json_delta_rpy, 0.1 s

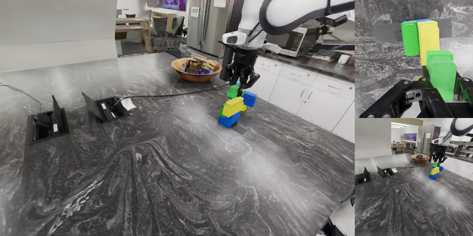R 512 -52 178, 0 1 -100, -92 39 1, 31. Camera 382 576 464, 43 -69 -57, -83 -55 4

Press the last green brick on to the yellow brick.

{"arm": {"position": {"x": -0.6, "y": -5.7, "z": -4.1}, "rotation": {"roll": 0.0, "pitch": 0.0, "yaw": 1.0}, "grip": 0.00}}
